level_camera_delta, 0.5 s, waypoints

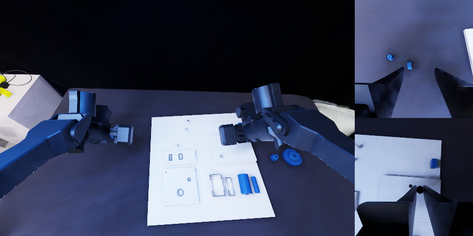R 215 470 241, -5 92 40, 99 0 12, 9. L -241 485 253, 0 89 46, 100 3 -6, 52. Camera 548, -1 84 55, 100 1 0

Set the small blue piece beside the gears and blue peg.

R516497503500505500491 L500500500501501500499
